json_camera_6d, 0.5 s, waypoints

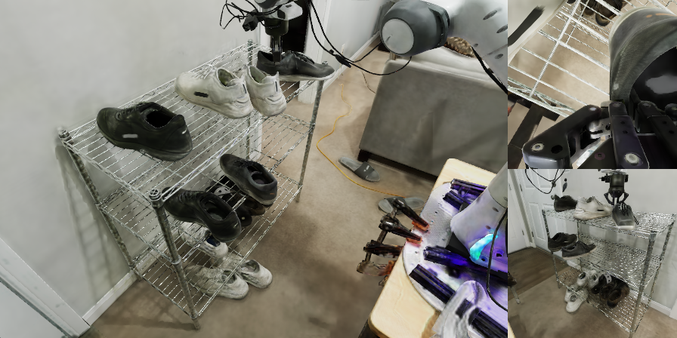R 85 -365 1041, 8 74 67, 8 -67 74, 9. Camera 634, 1 -74 -68
{"arm": {"position": [0.085, -0.365, 1.041], "rotation": [-0.994, 0.007, 0.113, 0.079, -0.672, 0.736], "gripper": 0.009}}

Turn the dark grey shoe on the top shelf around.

{"arm": {"position": [0.086, -0.364, 1.040], "rotation": [-0.993, 0.011, 0.117, 0.080, -0.669, 0.739], "gripper": 0.004}}
